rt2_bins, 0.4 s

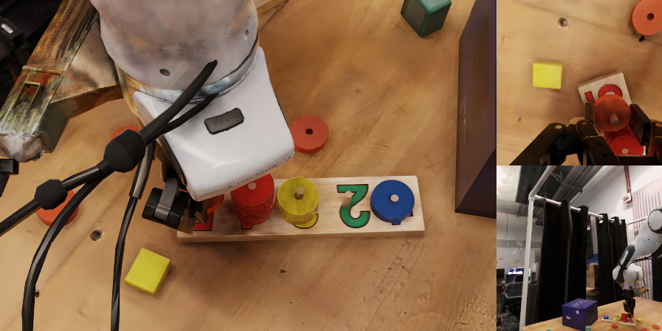R 576 -130 53, 0 0 -100, -37 93 0, 36. Camera 768 -289 581, -30 34 -89, 75 67 0

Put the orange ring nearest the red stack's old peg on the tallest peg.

0 128 128 120 128 128 128 254
